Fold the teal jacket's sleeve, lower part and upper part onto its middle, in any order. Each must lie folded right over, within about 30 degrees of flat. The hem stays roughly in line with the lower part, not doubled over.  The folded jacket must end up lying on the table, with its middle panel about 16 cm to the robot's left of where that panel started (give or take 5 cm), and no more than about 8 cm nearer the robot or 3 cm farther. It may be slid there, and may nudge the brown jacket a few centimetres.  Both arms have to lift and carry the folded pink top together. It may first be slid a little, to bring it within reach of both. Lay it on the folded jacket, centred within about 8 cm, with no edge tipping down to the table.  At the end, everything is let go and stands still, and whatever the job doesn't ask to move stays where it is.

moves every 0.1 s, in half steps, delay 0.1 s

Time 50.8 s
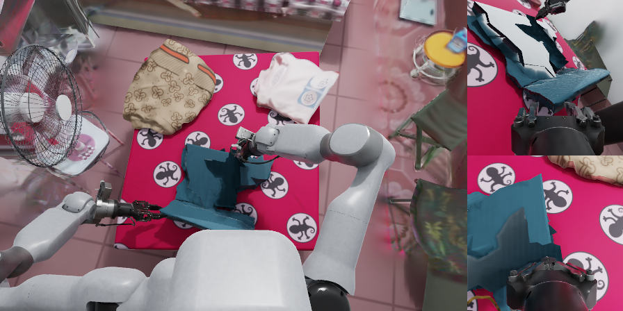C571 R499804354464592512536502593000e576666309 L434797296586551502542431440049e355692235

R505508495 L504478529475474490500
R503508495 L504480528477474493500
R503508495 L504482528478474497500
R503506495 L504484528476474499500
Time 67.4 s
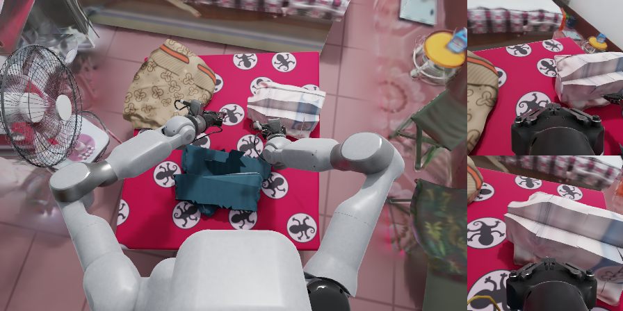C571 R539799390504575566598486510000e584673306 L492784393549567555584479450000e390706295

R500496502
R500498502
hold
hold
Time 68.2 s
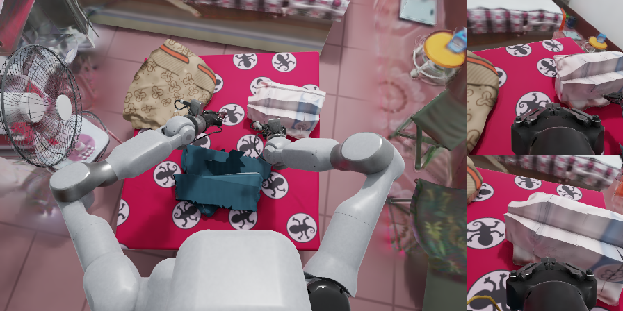C571 R540796390504573568599487509000e586672305 L493783395550565558584479450000e392707296

R515484458 L520536519509498498500
R517488461505498507500 L518536518509498498500
R534476458510500510500 L524534540515496495500
R533492464503502505500 L520534519507498497500
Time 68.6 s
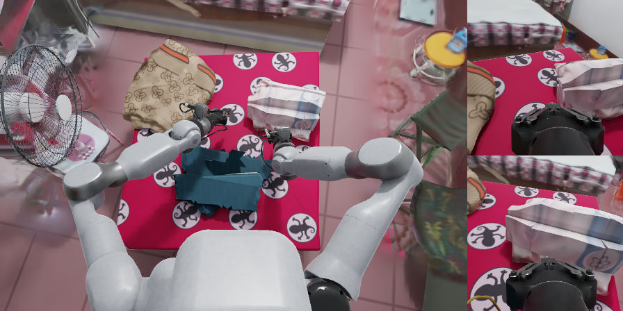C571 R547792381501569572599492507000e594669299 L499790402551557565584481450000e397712297

R531498478505500507500 L515532516507498497500
R550494488512498511500 L516526530513498497500
R574504480510502510500 L522538523511498496500
R566506480508500510500e555518445 L520536523509498496500e542540497
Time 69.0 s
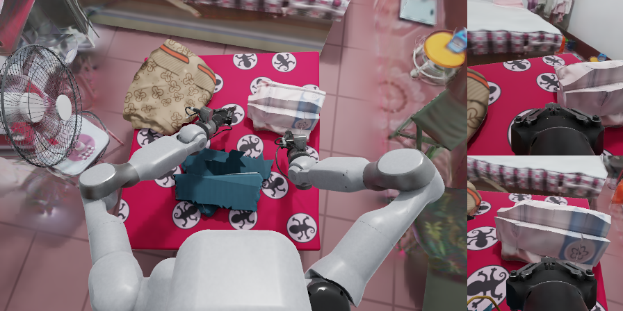C571 R556790378496564577600498507000e604670290 L503795406552550569584482449000e405719298

R567504484510500510500e554520440 L519536527509498496500
R575504486510502512500 L520532529511496496500
R547504492505502507500 L510522519506496499500
R549504492507502506500 L501512504
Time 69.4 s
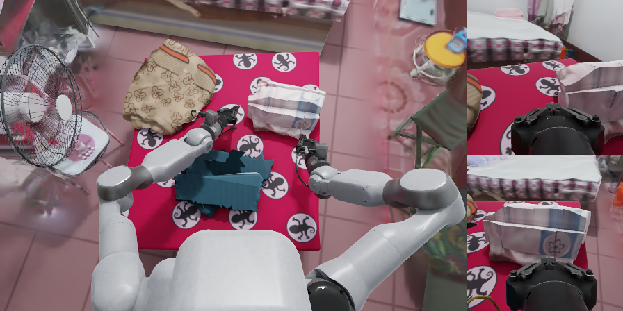C571 R569791376492559581600505507000e614673279 L507801411552544573585484449000e412724298

R555500492512500511500 L496504501
R583508486510502510500e540526437
R549508490505502505500e526520457
R548506506507502506500
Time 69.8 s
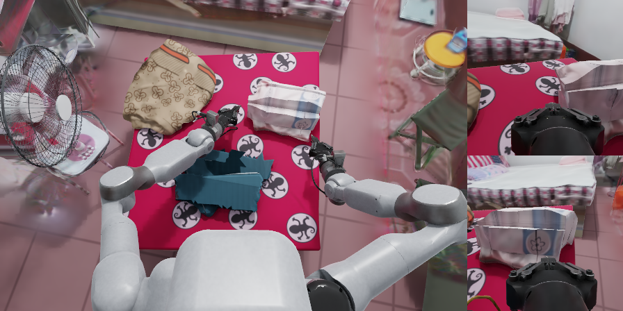C571 R581791373488552584599511507000e619676272 L507801411552544573585484450000e413725298

R551504519510498510500
R555510510505502503500
R531514525502502500500
R511514541503500503500
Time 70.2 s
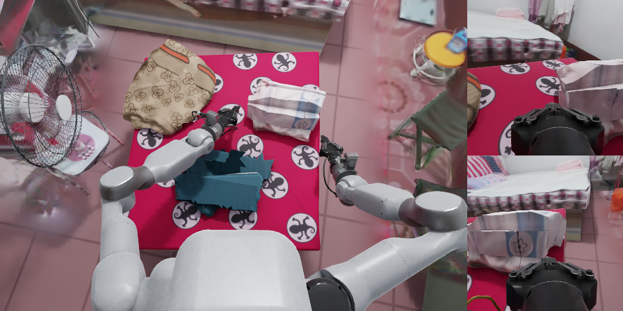C571 R588792377485548587598516508000e620680270 L507801411552544573585484450000e413725298

R515514542
R510510521
R506508518502500500500
R503510521
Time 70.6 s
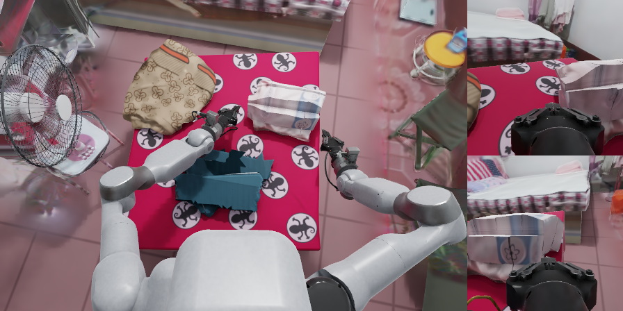C571 R590794383485546588598516508000e618682273 L507801411552544573585484450000e413725298

R505508522
R504506517500500502500
R503508515
R501506513
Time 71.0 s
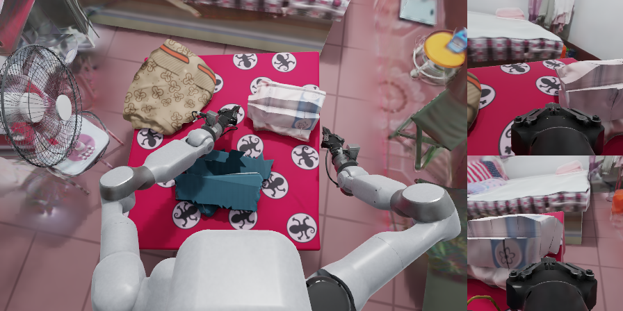C571 R591795387485546588598517508000e616684276 L507801411552544573585484450000e413725298

R501506513e487502520
R499506512502498500500e487502520
R502504511
R503504505
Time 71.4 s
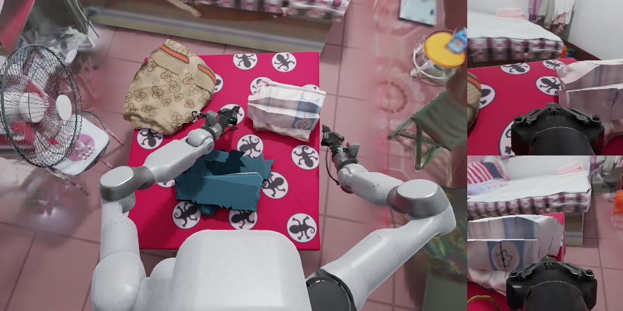C571 R592796389484544588598517509000e615685278 L507801411552544573585484450000e413725298

R500504500
R496504501
R496504501
R496502499
R496502499
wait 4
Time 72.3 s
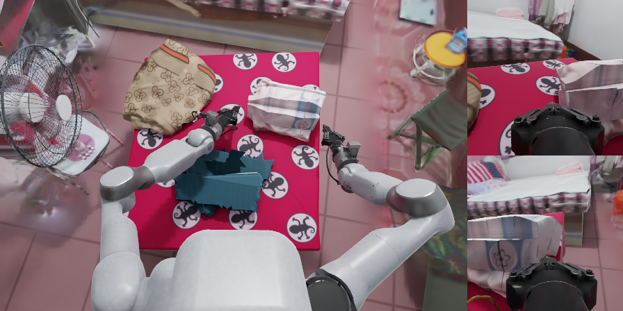C571 R592796389484545588598517509000e614685279 L507801411552544573585484450000e414725298

hold
R486500507 L514500503
R476500515 L525500508
R481498512 L526498504
R484498507 L521498498
R485500505 L517498498
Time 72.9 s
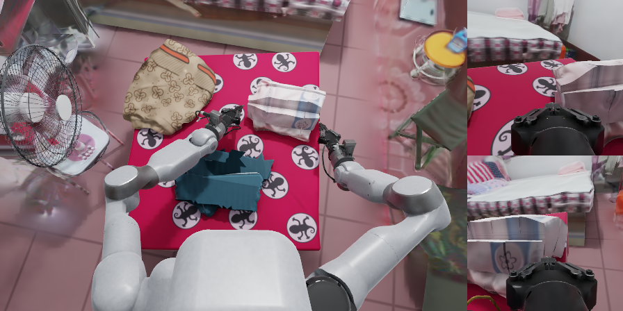C571 R588797391484545588598517509000e613686280 L510802412551544573585484450000e417725299

R481498504 L521498497
R487496503 L522498495
R489496504 L515500495
R487496505e491494514 L513500497
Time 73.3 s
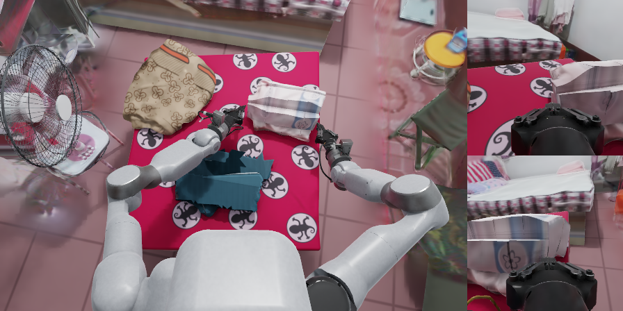C571 R586797392484545588598517509000e612686282 L513801411551544574585484450000e418726299

R485496505e489494514 L517500496
R483496504 L517500496
R487498503 L513500495
R491496502 L509500496
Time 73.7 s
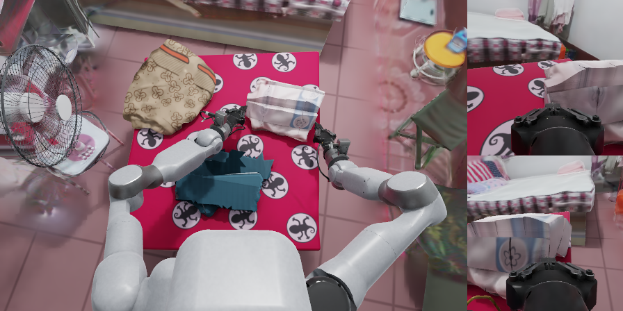C571 R584797392485545588598517509000e611685283 L515801411551544574585484450000e419726299

R494496501 L509500496
R494496501 L509500496
R495496503 L511500496
R495496503 L511500494
R496496501 L510500494
R496496501 L509500496
R496498501 L507500495
L507500495
L507500495
L507500497
L505500497
L505500497
L505500497
L505500497
L502500498
L502498498
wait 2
L491506504
L479512510
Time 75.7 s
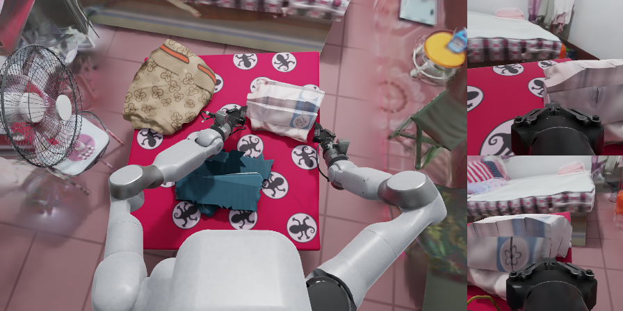C571 R584797392484545588598517509000e611685284 L515801411552544573585484450000e420726299

L479512510
L481516512
L480520514
L488516510
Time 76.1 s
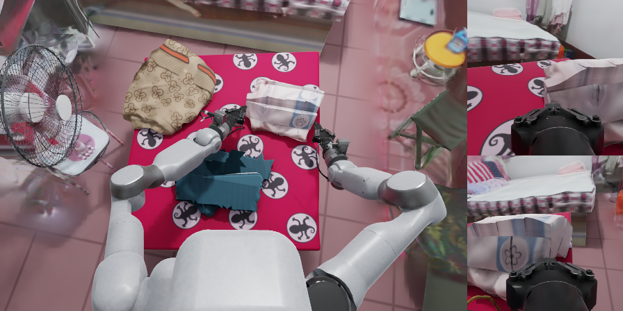C571 R583796393484545588598517509000e611685284 L515803412553544573584483449000e421726299

L495512505
L499508504
L502506500
R500500500 L504504499
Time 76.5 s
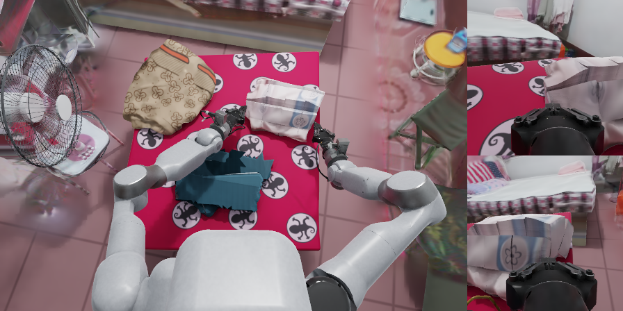C571 R583796393484545588598517509000e611685284 L515804413552544573585484450000e423727299

R498500502 L509504498
R496500501 L511502496
R496500501 L507502497
R494500501 L505502497
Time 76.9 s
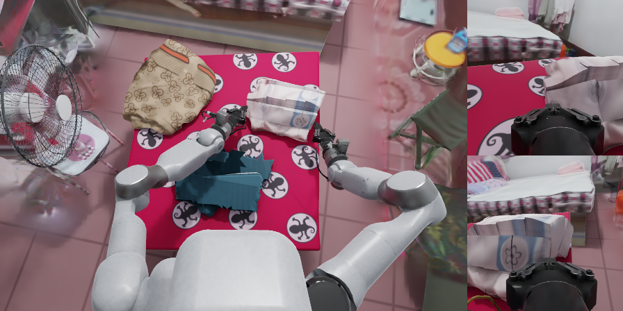C571 R584797393485545588598517508000e611685284 L516804413551544574585484451000e423727299

R494500501 L505502497
R494500501 L505502497
R494500501 L505502497
R494500501 L505502497
R494500501 L505502497
R494500501 L505502497
R494500501 L505500497
R494500501 L505500497
R494500501 L505502497
R494500501 L505502497
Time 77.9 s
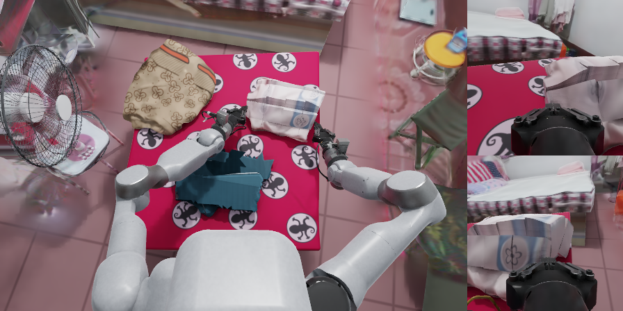C571 R583797393485545588598517508000e610685284 L516804413551544574585484451000e424727299

R494500501 L505500497
R496500501 L505500497
R496500501 L505502497
R494500501 L505502497
R494500501 L505500497
R492500500 L507500497
R489500502 L509502496
R487500501 L511502496
R485500501 L513500495
R487500501 L511500494
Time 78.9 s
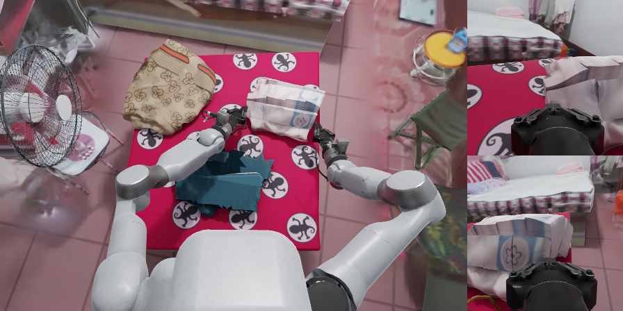C571 R583797393486545588598516508000e610685284 L516805413550544574586485451000e424727300

R488498499 L511500494
R488498499 L511500494
R488500499 L511500494
R488500499 L511500494
R488500499 L511500494
R488500499 L511498494
R488500499 L511498494
R488500499 L511500494
R488500499 L511500494
R488500499 L511498494
R488500499 L511500494
R488500499 L511500494
R486484497497500503500 L511482494498504500500
R485468495495502505500 L513466495496506501500
R483454494493502505500 L511450494494506501500
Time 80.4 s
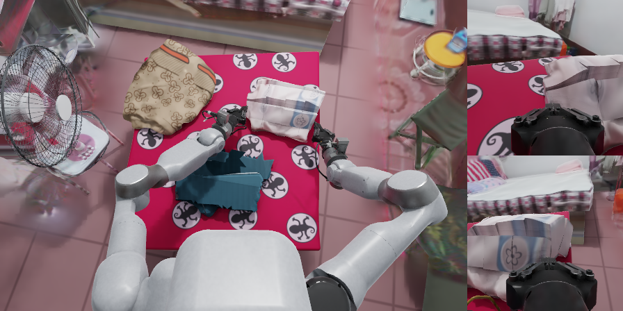C571 R583794392486547587598518506000e612682283 L515804412550547572585485450000e422725300

R481452494490500506500 L511438494492504500500
R477444495488498508500 L506428491487504503500
R477438493486498509500 L505420489485502503500
R475434494485498511500 L502412492487500503500e470468508
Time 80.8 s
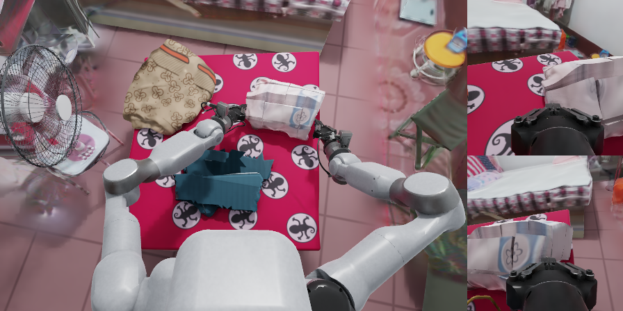C571 R581785391485555582598522503000e615673278 L514794410549557566586484451000e416719303

R475434494483498511500 L502416490487502503500e476470507
R477434495484498509500 L504414491485502501500
R476430497485498511500e519472461 L502412492485500503500
R482456498494498507500e512490474 L509436498494500499500
